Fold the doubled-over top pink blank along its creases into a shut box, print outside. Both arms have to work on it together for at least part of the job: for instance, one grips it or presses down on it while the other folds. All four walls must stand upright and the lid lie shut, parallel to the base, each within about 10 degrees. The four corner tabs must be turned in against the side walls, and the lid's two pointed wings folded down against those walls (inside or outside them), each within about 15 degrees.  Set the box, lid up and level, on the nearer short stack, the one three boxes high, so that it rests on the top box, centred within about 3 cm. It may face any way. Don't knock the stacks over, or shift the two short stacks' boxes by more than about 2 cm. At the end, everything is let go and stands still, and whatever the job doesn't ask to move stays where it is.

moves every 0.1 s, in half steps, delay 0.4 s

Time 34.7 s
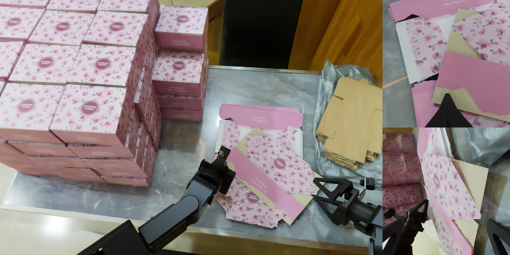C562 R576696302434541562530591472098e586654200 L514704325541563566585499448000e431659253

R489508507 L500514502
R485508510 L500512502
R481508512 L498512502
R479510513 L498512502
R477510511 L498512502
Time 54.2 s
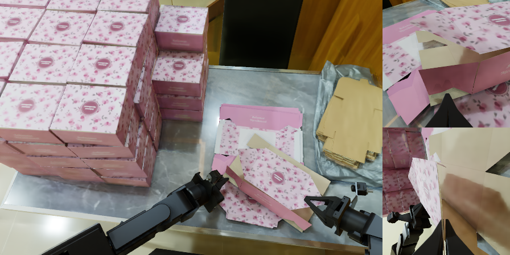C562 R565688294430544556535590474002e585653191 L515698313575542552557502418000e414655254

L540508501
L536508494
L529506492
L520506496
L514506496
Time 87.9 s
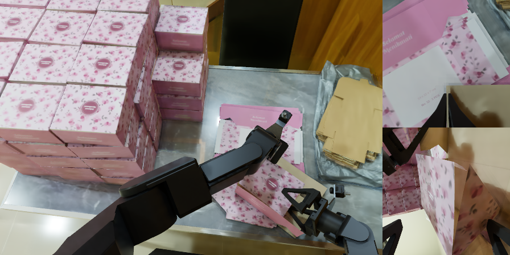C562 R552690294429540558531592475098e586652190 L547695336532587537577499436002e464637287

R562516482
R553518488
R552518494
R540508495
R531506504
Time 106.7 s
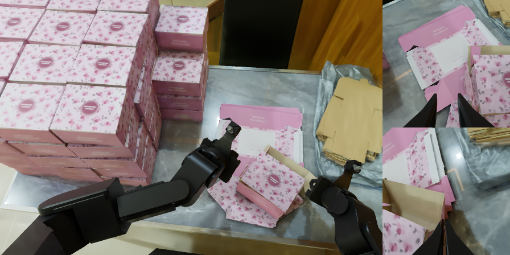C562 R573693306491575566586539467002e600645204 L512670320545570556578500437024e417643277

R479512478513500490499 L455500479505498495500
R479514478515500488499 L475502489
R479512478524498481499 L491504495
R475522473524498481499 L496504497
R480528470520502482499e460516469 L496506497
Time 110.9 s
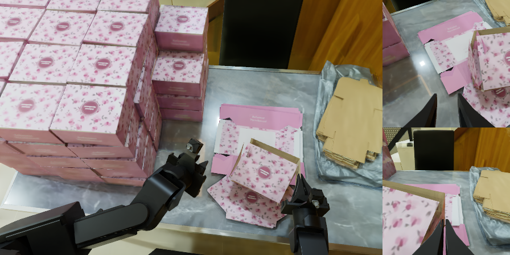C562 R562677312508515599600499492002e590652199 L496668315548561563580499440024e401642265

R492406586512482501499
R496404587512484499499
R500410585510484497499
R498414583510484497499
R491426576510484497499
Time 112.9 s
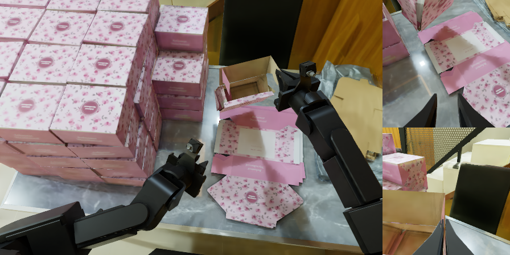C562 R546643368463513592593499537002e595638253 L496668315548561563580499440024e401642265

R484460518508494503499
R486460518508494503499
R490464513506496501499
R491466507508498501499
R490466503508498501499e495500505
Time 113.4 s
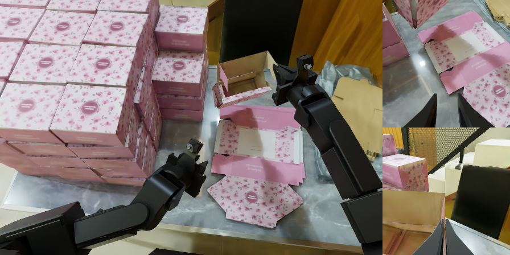C562 R544641371461513591592499540002e594636256 L496668315548561563580499440024e401642265

R490468503508496501499
R494466503508498503499
R500468504506500501499
R500472502
R502478502
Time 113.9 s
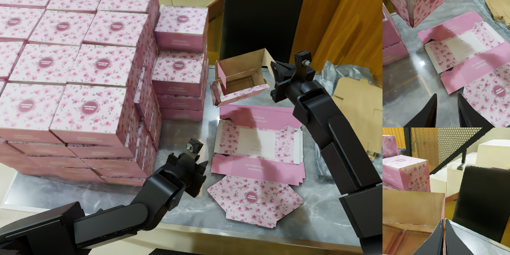C562 R542641372459513590591500542002e593636258 L496668315548561563580499440024e401642265

R500482502
R500488500
R500494500
hold
hold
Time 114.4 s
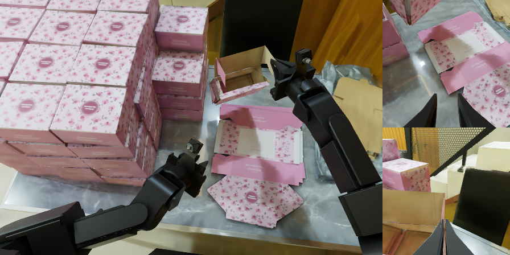C562 R543638373459511591591499541002e593636258 L496668315548561563580499440024e401642265

hold
R499502494 L517484510498494502493
R498506486 L533466522496488502493
R497516472 L560446529498488496487
R499524462 L571432538502488496491
R502536464 L550454530502490500500
R501538456 L548460533500488500493
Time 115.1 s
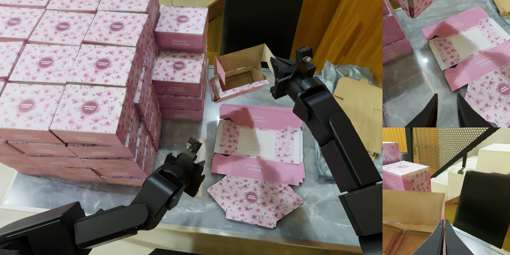C562 R542636372458509590591499542002e593636257 L497666316541565564584500446016e406643268

R500534448 L548460535494482503493
R498534452 L550458532498490500500
R498540446 L550456534500488500500
R497534438 L539464538495480505500
R493534422 L539468540496484502500
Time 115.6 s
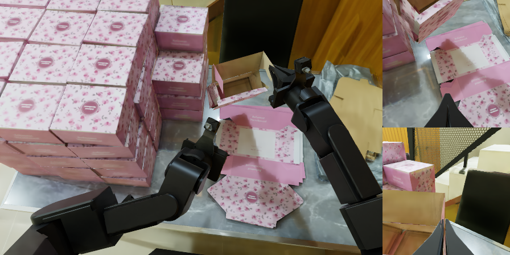C562 R541639364458509590591499542002e594639251 L506657323532567567591500458000e420644277

R493536420 L542466527502490500500
R493526422 L516488514
R493518422 L509496509
R493520420e503518427 L507494505
R493522420e501516427 L507492505e500480520
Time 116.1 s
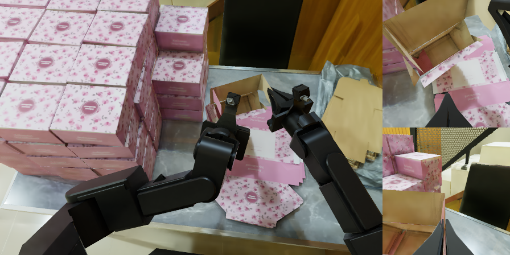C562 R539646350459510590591500542002e596643239 L515649329523569568595499469000e435640286

R494516430 L505492505e499478522
R492510436 L505490505
R498504448
R498508452
R498510470
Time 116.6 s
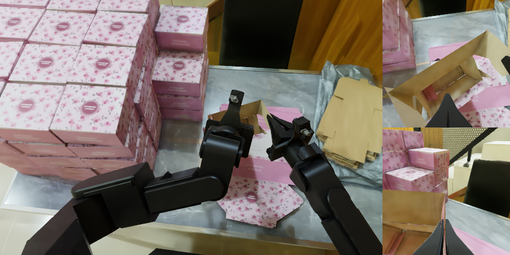C562 R537649332459510590591500542002e598647224 L516648330522569569595500470000e438639288

R499510472 Le495486513
R499508472 Le496482517
R499512472 L498496504
R499514476 L495500505
R501510478 L496502500
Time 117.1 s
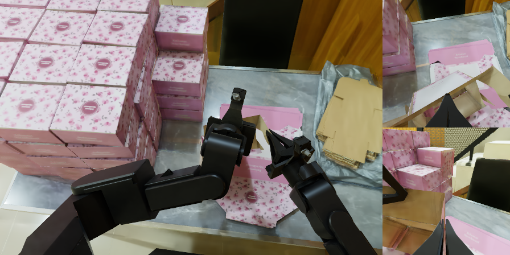C562 R536648325459509591591500542002e599647217 L517648330522569568595499470000e438637289

R501510476
R501512476 Le496482515
R502512480 Le496478519
R502512482 L500494504
R502512482
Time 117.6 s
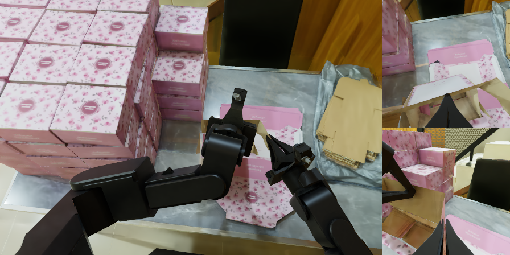C562 R536649321458509590591500542002e599647214 L516648330522569569595500470000e438635291

R502510486
R503510490 L502502496
R503510494
R505512493
R505512493
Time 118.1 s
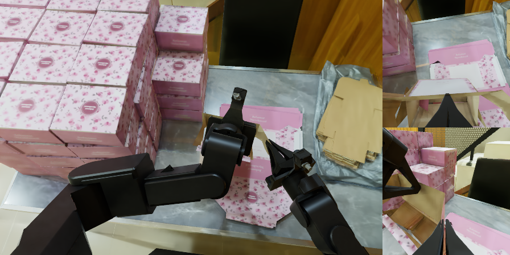C562 R535649319458509590591500542002e599647212 L516648330522569569595500470000e438634293

R503510494
R502506496
hold
hold
hold
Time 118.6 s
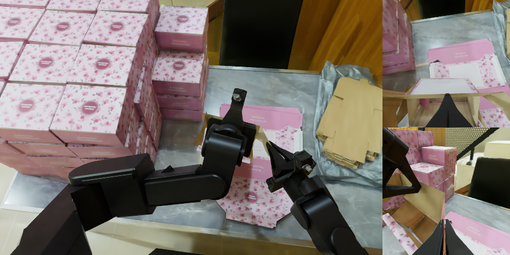C562 R536650318458510590591499542002e600646211 L516648330522569569595500470000e438633293

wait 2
R500506500 L499502494
R500510500 L501504490
R500522500 L501512478
R498530500 L502522468
R498542502 L506544463
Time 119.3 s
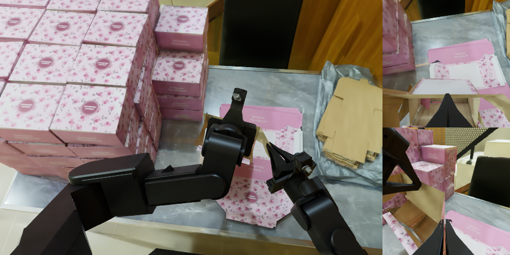C562 R536650318458510590591499542002e600646211 L516648330522569569595500470000e438634292

R496544500 L505568461
R494542499 L506584467494498501500
R490540499 L507590475492498501500
R490528499 L502566484492498503500
R488526499 L504560485
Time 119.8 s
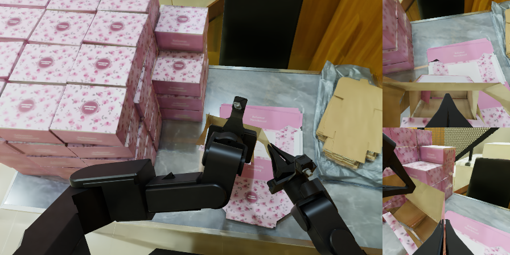C562 R537653318459509591591498541002e600646210 L517653326523566571595500469000e438637290

R486524500 L511562493
R486526500 L508578485494498501500
R486522498 L502578484492498503500
R486516498 L501556490
R486514498 L501546492
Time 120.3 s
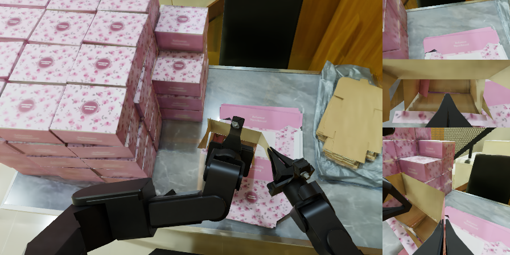C562 R538658318459509591591497541002e599647210 L517667325522567571595500470000e437644282

R486512500 L502544484
R486510500 L501544478
R486510498 L498540468
R486508498 L495538460
R486508498 L495542454
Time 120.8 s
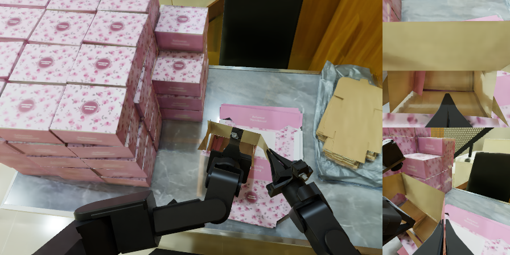C562 R538660318459510591591497541002e599647210 L517678324521567571596501471000e437649275

R490506499 L493546455
R496506500 L493548457
R498504500 L493546461
L492540469
L491538475
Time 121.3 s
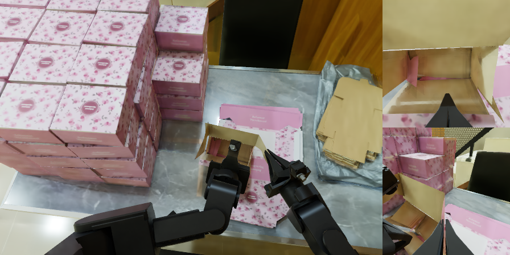C562 R536661318459510591591499541002e598647210 L516685318522568570596500471000e437653269

L492534481
L491536479
L490534481
L492530483
L492528485
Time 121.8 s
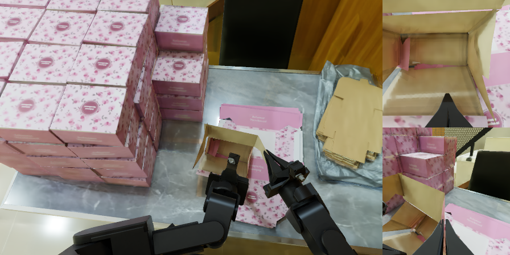C562 R536661318459510591591499541002e598648210 L516691313523567570595499470000e436656264

L492528485
L492526485
L494524487
L494522487
L494518487
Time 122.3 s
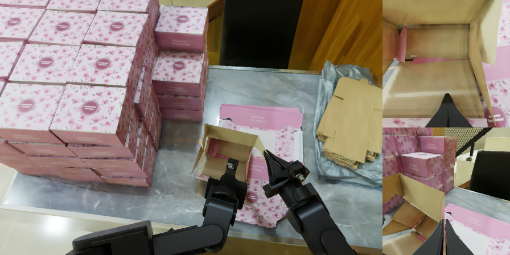C562 R536661318459510591591499541002e598648210 L515694312522568570595499470000e436657261

L497514488
L497514488
L497514488
L497514488
L499512490
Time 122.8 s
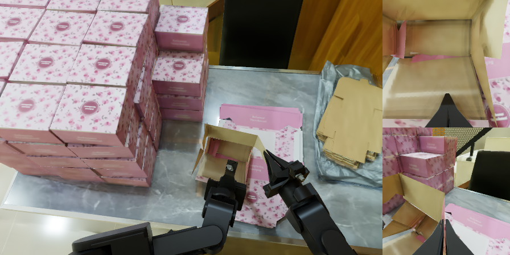C562 R536661318459510591591499541002e598648210 L515695311522568570595500470000e436657261

L500506496
hold
hold
hold
hold
hold
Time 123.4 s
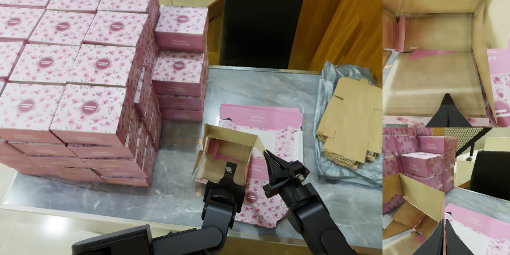C562 R536661318459510591591499541002e598648210 L514697310521569569596500471000e435658260

hold
L501498506504498500500
L500494514508498499500
L495492525512494501500
L494488533516492502500
L498490536518494502500
L503490538518494502500
L497492541518492502500
L499492540520492502500
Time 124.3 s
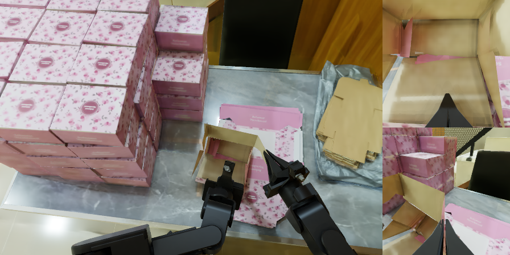C562 R536661318459510591591499541002e598648210 L513697314519564575596502474000e436658259

L497496541519492504500
L498500536517492506500
L501498528513496505500
L503496526508496503500
L501494526508496503500
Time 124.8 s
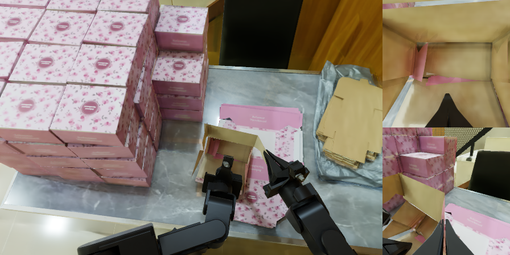C562 R536661318459510591591499541002e598648210 L511696323513551585598507481000e439658259

L503494526508496503500
L503490526508498503500
L503488526508498501500
L503484528508498501500
L506486530508498503500
